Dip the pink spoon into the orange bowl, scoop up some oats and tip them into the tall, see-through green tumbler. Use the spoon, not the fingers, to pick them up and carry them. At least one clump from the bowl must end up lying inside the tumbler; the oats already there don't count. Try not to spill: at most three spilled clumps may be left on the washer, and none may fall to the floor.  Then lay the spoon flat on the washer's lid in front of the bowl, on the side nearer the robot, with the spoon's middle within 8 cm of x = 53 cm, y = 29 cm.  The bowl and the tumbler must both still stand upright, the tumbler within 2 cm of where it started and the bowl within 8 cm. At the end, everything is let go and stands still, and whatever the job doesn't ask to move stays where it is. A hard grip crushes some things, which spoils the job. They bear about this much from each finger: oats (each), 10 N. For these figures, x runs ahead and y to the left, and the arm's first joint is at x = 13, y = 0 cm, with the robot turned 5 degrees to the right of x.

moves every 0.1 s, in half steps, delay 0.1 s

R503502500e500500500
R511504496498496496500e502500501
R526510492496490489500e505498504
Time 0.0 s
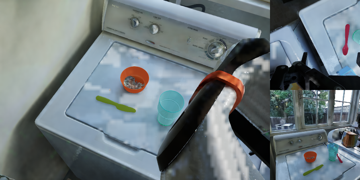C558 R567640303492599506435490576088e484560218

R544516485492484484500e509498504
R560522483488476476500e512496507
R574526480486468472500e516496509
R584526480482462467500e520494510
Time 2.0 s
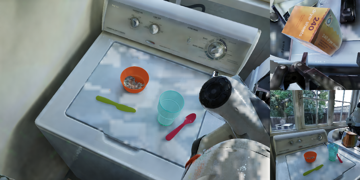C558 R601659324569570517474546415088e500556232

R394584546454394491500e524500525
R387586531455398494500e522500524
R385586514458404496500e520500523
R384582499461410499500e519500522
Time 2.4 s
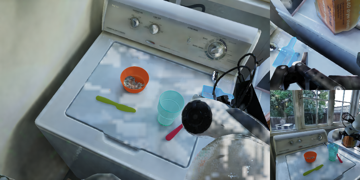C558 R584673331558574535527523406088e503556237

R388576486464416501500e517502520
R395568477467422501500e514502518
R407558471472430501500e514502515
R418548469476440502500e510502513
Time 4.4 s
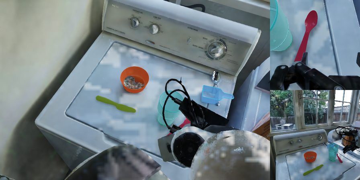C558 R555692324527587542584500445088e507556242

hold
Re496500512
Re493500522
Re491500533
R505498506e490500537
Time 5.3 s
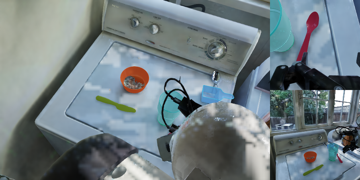C558 R555691325527586542584500445088e506556247

R505502494
R502496497
R500494500
R497494500
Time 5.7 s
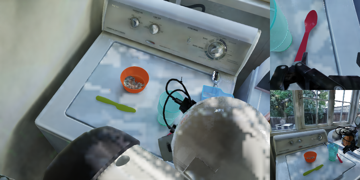C558 R556692324527587541583500445088e506557248

R497496500
R498496499
R498496499
R498496499
R498496499
R498496499
hold
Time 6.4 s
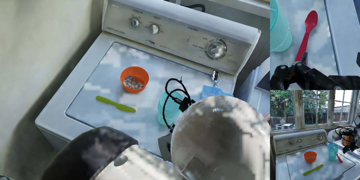C558 R555692324527587541584500445088e506557248

hold
hold
R498502496
R498502496
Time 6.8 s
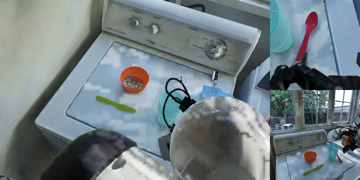C558 R555692324527587542584500445088e506556248

hold
hold
hold
hold
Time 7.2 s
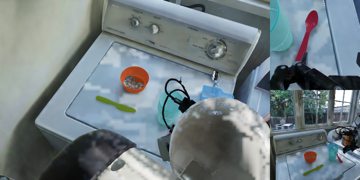C558 R555692324527587542584500445088e505556248

hold
R493504502501502498460
R483506502501506498460
R464514505502512497460
R448522509504520498462
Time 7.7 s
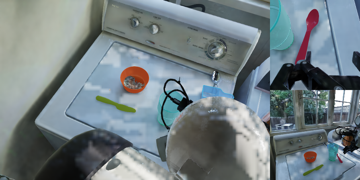C558 R553692324527587541583500444072e504556248

R440530510504522495471
R442534507503522492480
R451534506503518492489e471500506
R460534507502514494500e486500505
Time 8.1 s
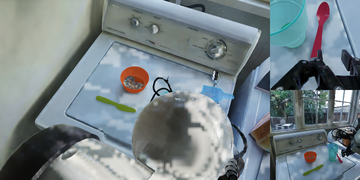C558 R544697326531586540577502436039e498556250

R471532509501510496500
R476530515501508496500
R482526517
R485524516
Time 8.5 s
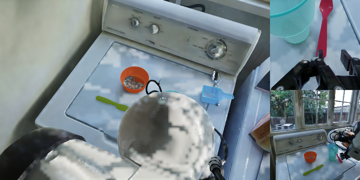C558 R539700326536585539574500432038e496556251

R489520514
R490516513
R490514513
R490512513
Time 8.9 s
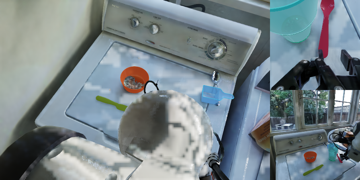C558 R539702327537584539573500432038e497556252

R492510511
R494508511
R498504509
R501500508
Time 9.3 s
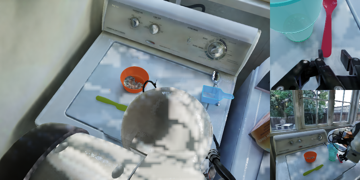C558 R538703328537585538573500431038e498557253

R502498507
R502498504
hold
hold
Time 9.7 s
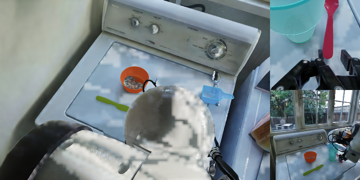C558 R538703329536585539573500431038e499557253

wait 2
R499506502
R496512505
R498518509
R499522512
R500520510
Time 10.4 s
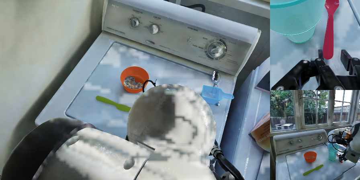C558 R538704329537585538573499431038e500557254

R500518510
R501516508
R501514508
R501512508
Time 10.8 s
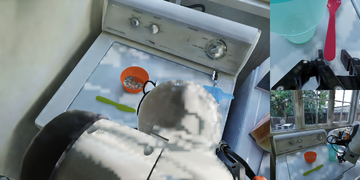C558 R538707330537585538573499431038e503558257

R501512508
R501510506
R501510506
R499508504
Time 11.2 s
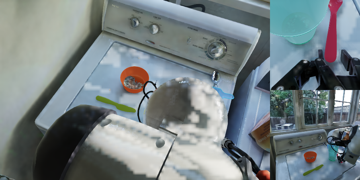C558 R539708330537585538573499432038e505558258

R498508503
R504508498502498501500
R509508492
R515508486502496501500
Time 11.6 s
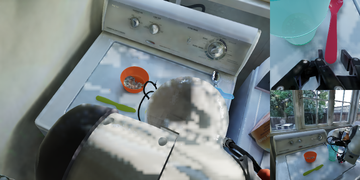C558 R539708331537585538574499432038e506558258

R522508484502496501500
R527508480500496503500
R530508480500496503500
R532508484499496504500
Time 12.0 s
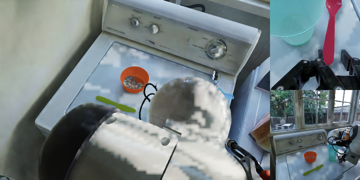C558 R541708330536584541576499435038e506558259

R531508485498496506500
R529510491498496506500
R526510495498494506500
R523510500497494508500
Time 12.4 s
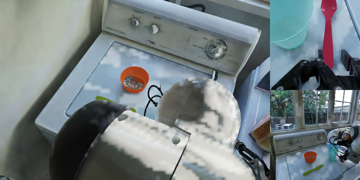C558 R545708330536583542578498438039e508559259

R520510503497496508500
R520510507497496508500
R518508509497496508500
R512510504497496508500
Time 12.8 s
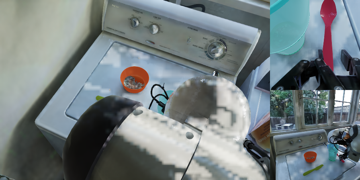C558 R548708332534583543580498440038e511559260

R508510496497498508500
R504510491498500506462
R504510488498500506462
R502510487498502506463
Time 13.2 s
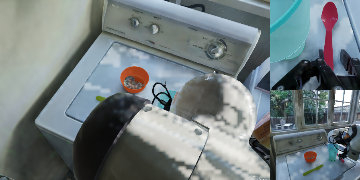C558 R549708334533583544581499442032e512560261

R501510486496502505473
R501512486496502505479
R499510484496502505479
R498510486496500505479
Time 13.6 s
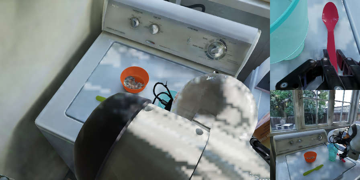C558 R550708334533584544581499441021e513560261

R497510488
R497510488
R497510490
R497510490
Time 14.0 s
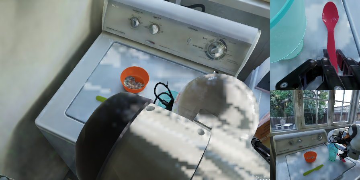C558 R550708333532584544581500442021e513560261

R497510490
R497510490
R496510492
R496510492
R496510492
R496510492
R496510492
R496510492
R496510492
R496510492
R496510492
R496510492
R496510492
R499494494498502499490
R501476496500504497490
R504454491503510490490
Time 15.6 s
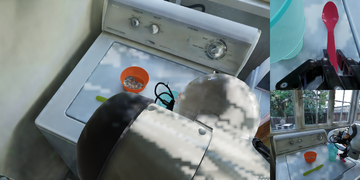C558 R550708333531584543581500441021e513560261

R507430488506516479490
R509412484509518467490
R514396481514520458490
R520390477517522450490
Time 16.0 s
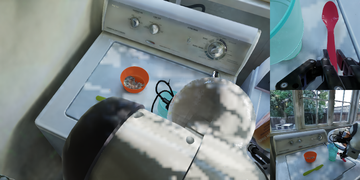C558 R550705332536584541576499435021e508559258

R519390474519522447490
R518384476521526448490
R517376478523528450490
R513362490525530456490
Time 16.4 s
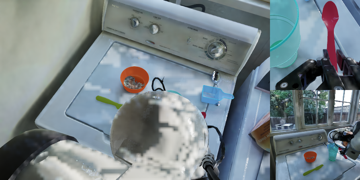C558 R551695330554574540566492426021e492557249

R510350497527530463490
R504344511529530474490
R497342520529528484490
R479352534526526499490
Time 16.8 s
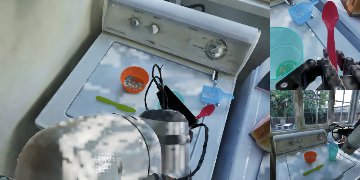C558 R551679332566565538552496415021e474559238

R464362545522524511490
R437388558516522529490e536506392
R418414566509522542490
R400444578499520552490
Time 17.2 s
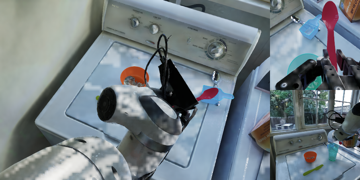C558 R545662341565567537540511409021e469562226

R390470588491518558490
R388492591486514562490
R385504594482512564490
R384512593479510562490
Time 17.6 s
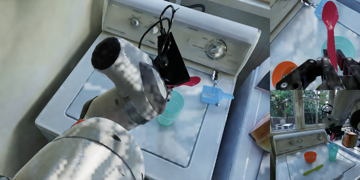C558 R529656353546583532526521406021e483559226

R380514591479508562490
R379516589477506560490
R377514588477504560490
R381512583479504559490
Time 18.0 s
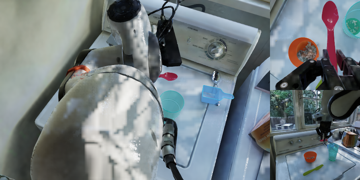C558 R514660366519596522513520403021e492556241

R380512581480502557490
R386512572482500554490
R391510566483500552490
R403508557485498546490
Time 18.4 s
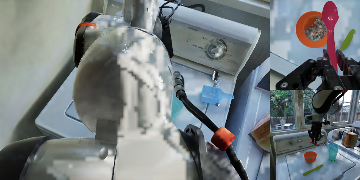C558 R501666378493599514503514401021e498558258

R410506550487496545490
R420506540489494539490
R429506532491494536490
R441502523495492531490
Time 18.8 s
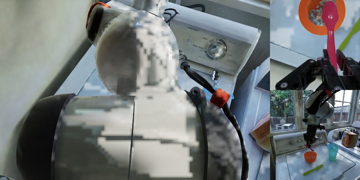C558 R494672385475596508498508400021e501561270

R449498515495492526490
R457488508497492520490
R460478503500492517490
R458468499502490514490
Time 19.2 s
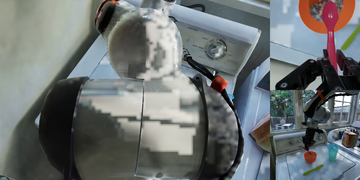C558 R492678388466594505496504400021e503564277

R459462495502490511490
R459460495502490511490
R459460495503490510490
R460460493503492510490
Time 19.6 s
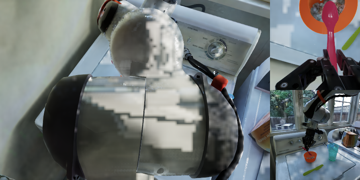C558 R491679389464593505497504400021e503565278

R465464494502492507490
R474472491500494503490
R484482491
R493492492
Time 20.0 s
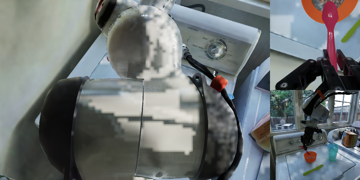C558 R487674389461592504500505400021e503564277

R499500494
R502506497
R502508497
R502506497
R504506498
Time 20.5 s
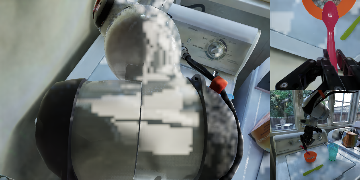C558 R486673388461592504501505400021e502564276

R503504500
R504502501
R503502502
R503500502
R503500502
R503516502500504503490
R503530502502504507490
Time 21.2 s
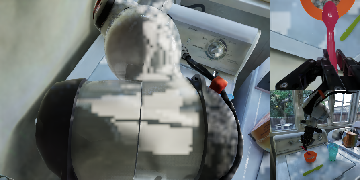C558 R486674387461592504501504400021e502564276

R502542504501504508490
R501550506501502508490
R497552508502500507490
R496550509
